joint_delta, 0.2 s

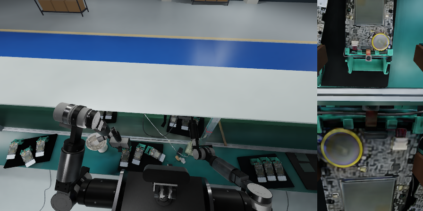R joints -45 112 92 -66 -31 94 14, 691 -208 60, 32 -18 -93, -18 -98 12, 65. L joints 134 -102 -85 -121 -39 -21 33, 324 321 126, -2 -2 -100, 1 100 -2, 74. Camera -65 22 1195, 63 4 -78, 7 -100 1

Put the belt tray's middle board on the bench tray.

R488484424410539542436459
